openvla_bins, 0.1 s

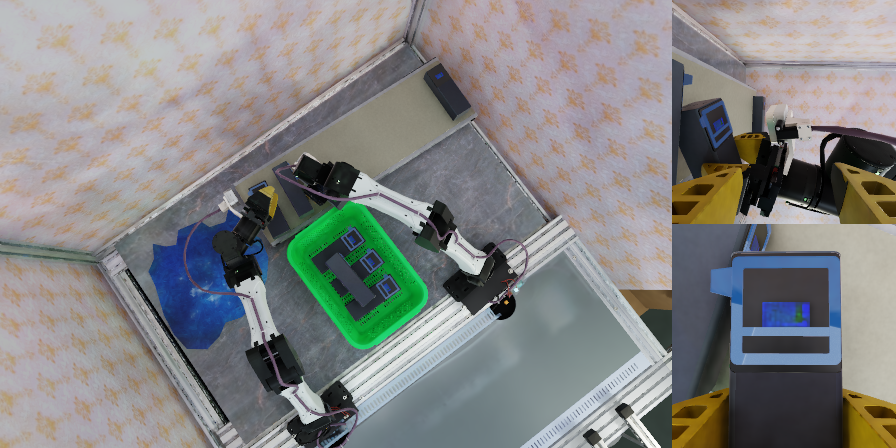R -37 -112 1325, -18 -8 98, 63 -78 6, 55. L -166 -77 1222, 53 -83 16, 2 -18 -98, 53. Camera 1424, 0 -13 -99

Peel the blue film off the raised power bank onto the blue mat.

128 128 127 128 127 128 37 128 128 128 129 127 128 144
